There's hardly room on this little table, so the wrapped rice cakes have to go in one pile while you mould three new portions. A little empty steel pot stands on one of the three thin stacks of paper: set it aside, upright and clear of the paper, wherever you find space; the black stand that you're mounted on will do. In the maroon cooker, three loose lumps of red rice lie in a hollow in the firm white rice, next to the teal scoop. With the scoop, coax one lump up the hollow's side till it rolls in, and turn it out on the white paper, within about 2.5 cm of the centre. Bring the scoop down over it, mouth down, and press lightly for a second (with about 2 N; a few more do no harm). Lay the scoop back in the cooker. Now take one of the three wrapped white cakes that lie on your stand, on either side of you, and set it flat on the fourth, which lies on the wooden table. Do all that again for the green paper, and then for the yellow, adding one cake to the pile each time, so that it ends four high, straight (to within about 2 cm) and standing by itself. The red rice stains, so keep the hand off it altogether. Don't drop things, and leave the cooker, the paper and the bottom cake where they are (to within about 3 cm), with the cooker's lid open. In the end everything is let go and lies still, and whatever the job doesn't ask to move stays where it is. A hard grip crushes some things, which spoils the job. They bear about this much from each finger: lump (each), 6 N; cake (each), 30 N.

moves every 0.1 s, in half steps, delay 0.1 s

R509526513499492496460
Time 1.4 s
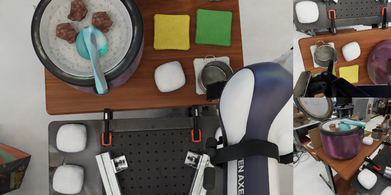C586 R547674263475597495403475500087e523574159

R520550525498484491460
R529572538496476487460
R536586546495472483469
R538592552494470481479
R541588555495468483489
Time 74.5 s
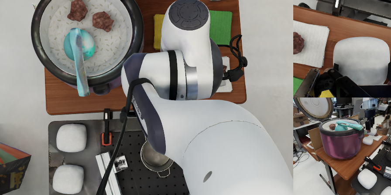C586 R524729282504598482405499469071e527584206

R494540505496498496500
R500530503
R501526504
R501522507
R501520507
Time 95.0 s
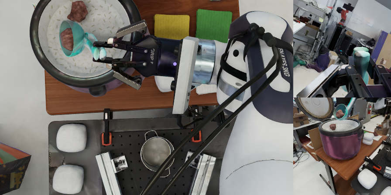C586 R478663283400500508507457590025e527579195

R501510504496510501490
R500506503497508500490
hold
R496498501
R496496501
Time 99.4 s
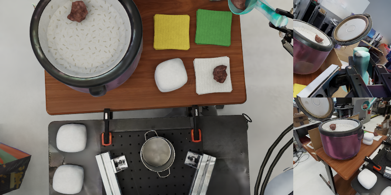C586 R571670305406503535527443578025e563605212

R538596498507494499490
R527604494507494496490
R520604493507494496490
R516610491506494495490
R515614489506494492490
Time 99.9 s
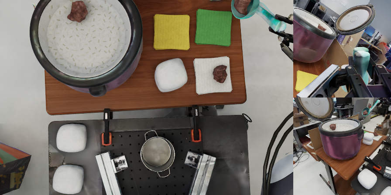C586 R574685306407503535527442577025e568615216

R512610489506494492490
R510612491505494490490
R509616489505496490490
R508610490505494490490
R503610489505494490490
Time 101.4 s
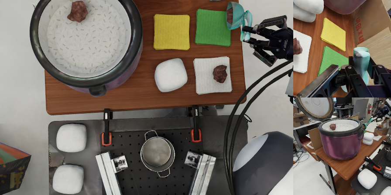C586 R567718309420548535490431572025e556609222

R476532444526468460490
R483534448527464462490
R487534453529462463490
R487532458529460463490
R486532461529460463490
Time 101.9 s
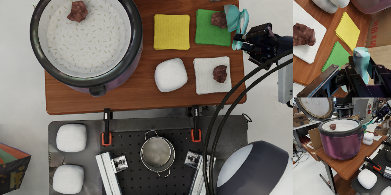C586 R565722304427561531462426556025e549602220

R491532463529458463490
R493532463530458465490
R499532466530454468490
R503534468530452470490
R509536471530452473490
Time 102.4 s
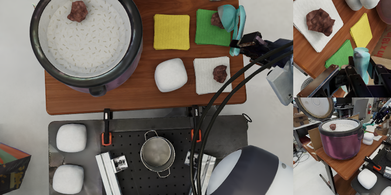C586 R565726301434570528437428531025e547600219

R510536475531450475490
R511538479530450476490
R512540484530450476490
R515542487530450476490
R516544491530448476490
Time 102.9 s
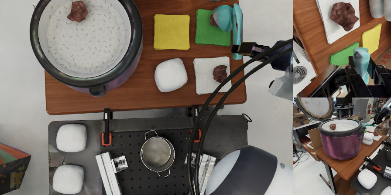C586 R568729300438575525423436500025e546600219

R519546494530448476490
R521546497530448476490
R523544501531448478490
R525542504531448478490
R526540508531448478490
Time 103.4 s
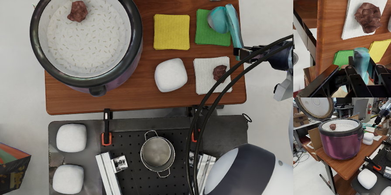C586 R570733300444579523418452468025e546601220

R529538511531448478490
R529536514531448478490
R529536517531448478490
R527536518531448478490
R526534520531448478490
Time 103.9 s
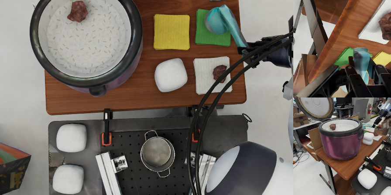C586 R574735303450583524425472440025e547602221

R519532512521460484490
R516530512519464485490
R516528512519464485490
R515528514521464487490
R516526515521462487490
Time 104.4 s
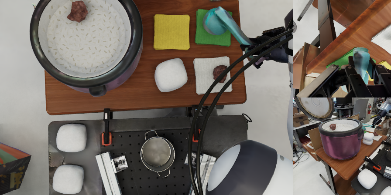C586 R576736306454585526436488424025e548603221

R516526515521462487490
R516526515519462485490
R512526511515472489490
R508526506510478493490
R507526502506484497490
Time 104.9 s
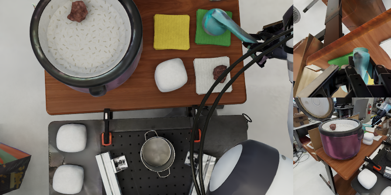C586 R578737309456586528447500415025e549603221

R506526500504488499490
R507526499501488499490
R506524500501490499490
R506522500501492499490
R504516502
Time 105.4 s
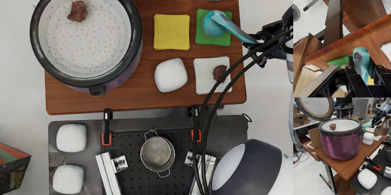C586 R578739309456586527450502413025e550604222

R503510500
hold
hold
R499494501
R497494500
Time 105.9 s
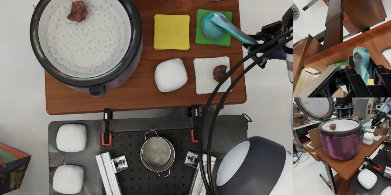C586 R579740309456586527452502413025e552606222

R499496499
R499496499
R499496499
R499496499
R499496499
R499496499
R500512497506500513490
R503528497513500526490
R501532499513500526490
R504536502512500522490
R504532507508500515490
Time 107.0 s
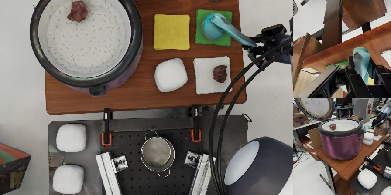C586 R580743307450581529451501413025e554608222

R494524514507498510490
R491514517505498506490
R492508515504498502490
R492506512
R495508510501498499490
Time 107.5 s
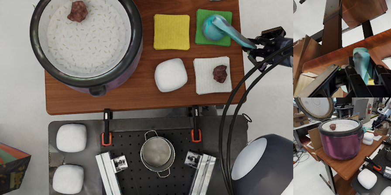C586 R580745308449580530451501413025e557611222

R497508508
R498508510500500497490
R498508507499500496490
R500508506
R498508504497500494490
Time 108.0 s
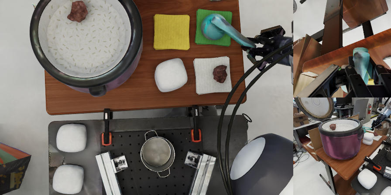C586 R579745309449581530451502413025e556611223

R500508503497500494490
R500508500495500494490
R500506497496502496490
R500506497496502496490
R502504496496502496490
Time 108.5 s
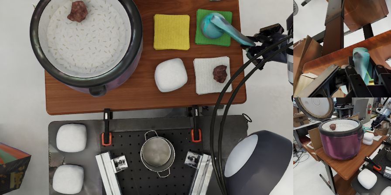C586 R579746310452583529452503412025e555611224

R500504494495502494490
R500504492495500494490
R500504492496500496490
R499502490
R499482490
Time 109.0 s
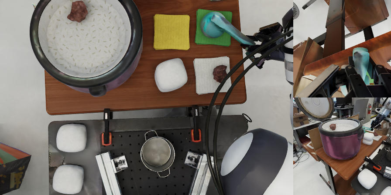C586 R579747310454584528451502413025e553610224

R499462490
R498442491
R496422493
R493390493
R491362490
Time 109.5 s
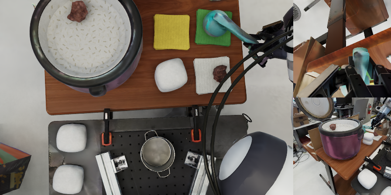C586 R581740311456586528451503413025e552606222

R488342487
R485332484500498506490
R483374481500498506490
R483422478500498506490
R481464476497498506490
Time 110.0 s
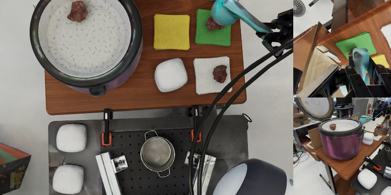C586 R581717312457585529450504413025e547597216

R484490479497496506490
R485494484497496506490
R488490489497496506490
R493488493
R496488496
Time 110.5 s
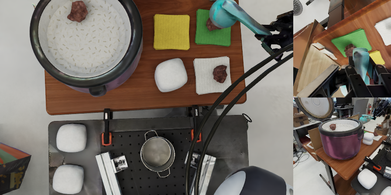C586 R579717309455585527451501413025e546595214

R500488500
R500490503
R500496503
hold
hold
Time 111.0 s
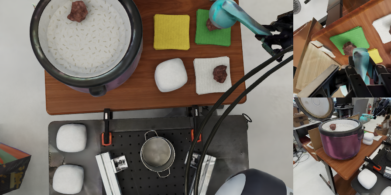C586 R579715309454585527452501412025e546594213

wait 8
R501454501
R501406501
R497360500501502499490
R492330494
R469352477501510499490
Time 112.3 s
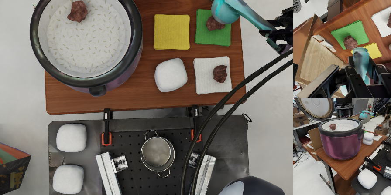C586 R579702310454585526451501413025e543590209

R445386463499516499490
R425424452496520498490
R433460453496516498490
R432480451496518496490
R429490448498522491490
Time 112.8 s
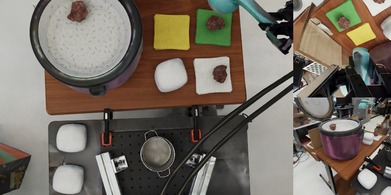C586 R569686306456585528444498417025e534581198

R419494446498526491490
R430492452499522493490
R425488452499524493490
R423486451500526492490
R418488448500528492490
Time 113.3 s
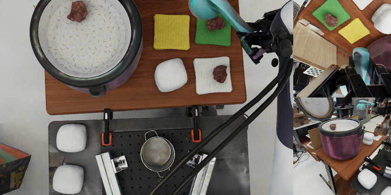C586 R556685300461587530434496425025e526577188

R429488454500522492490
R427488452500522492490
R426488454500524492490
R420488451500528492490
R434490457502522493490
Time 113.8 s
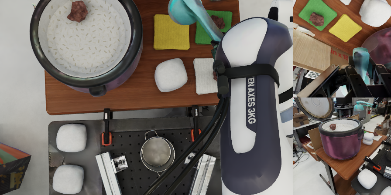C586 R541685294468589532424496435025e518574177

R433488455500524492490
R431488457500526492490
R423488456500528492490
R438488461500522492490
R437488460502522490490
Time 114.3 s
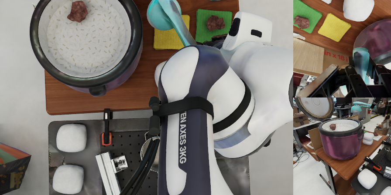C586 R526684288473591533416495446025e511573166

R437488460502524490490
R427488458502526490490
R441490464502522490490e468512429
R441490464502522490490e468514429
R438488464502524490490
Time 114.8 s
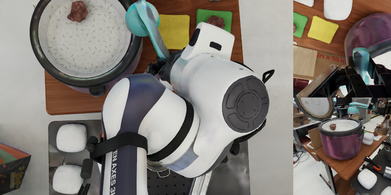C586 R512683283480592533410495457025e505575156

R430490464500526492490
R444490470503522492490
R442490471503522492490
R441490470503524492490
R432490470502526490490
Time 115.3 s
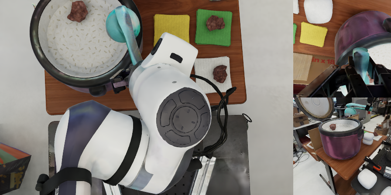C586 R498682278485594532405496469025e500577148

R446492473502520490490
R443490473502522490490
R439490471500524492490
R429492469499526493490
R445490474499520493490
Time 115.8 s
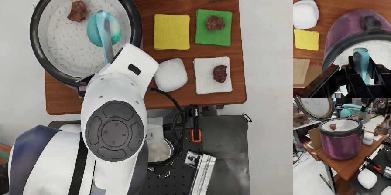C586 R483682274493594532402498483025e494580142

R442496480499520493490
R439504483497522494490
R431512484497524494490
R451532490497518494490
R475542499497512494490
